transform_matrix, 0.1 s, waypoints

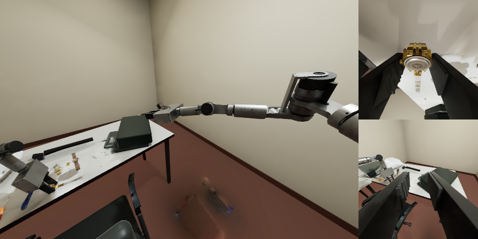R 665 145 408, 41 88 -26, 91 -42 0, 31. L 538 719 16, 12 -22 -97, 85 53 -2, 42. Base. Camera 121 0 648, 90 0 -44, 0 -100 0
right matrix: 0.112 0.907 0.406 0.665 0.236 -0.422 0.876 0.145 0.965 -0.002 -0.261 0.408; gripper: 0.031
left matrix: -0.520 0.845 0.122 0.538 0.816 0.534 -0.221 0.719 -0.252 -0.015 -0.968 0.016; gripper: 0.042
base: 0.000 0.000 0.000

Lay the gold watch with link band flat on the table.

right matrix: 0.113 0.906 0.408 0.665 0.231 -0.424 0.876 0.145 0.966 -0.005 -0.257 0.409; gripper: 0.030
left matrix: -0.522 0.844 0.118 0.538 0.816 0.535 -0.220 0.718 -0.248 -0.019 -0.968 0.016; gripper: 0.051
